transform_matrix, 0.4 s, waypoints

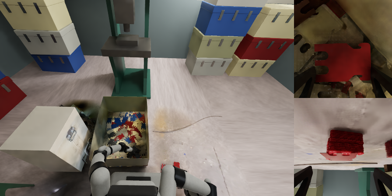R 240 -367 67, 72 2 -70, 0 100 2, 88. L 345 47 72, -22 -38 -90, -80 60 -6, 78. Camera -45 -35 1349, 69 -1 -72, 2 -100 3
right matrix: -0.696 -0.002 0.718 0.240 0.013 1.000 0.016 -0.367 -0.718 0.021 -0.695 0.067; gripper: 0.088
left matrix: -0.561 -0.798 -0.220 0.345 -0.703 0.599 -0.383 0.047 0.437 -0.060 -0.897 0.072; gripper: 0.078

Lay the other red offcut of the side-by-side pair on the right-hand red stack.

right matrix: -0.694 0.002 0.720 0.241 0.012 1.000 0.009 -0.369 -0.720 0.015 -0.694 0.072; gripper: 0.090
left matrix: -0.577 -0.791 -0.205 0.441 -0.729 0.611 -0.308 0.054 0.369 -0.028 -0.929 0.200; gripper: 0.066
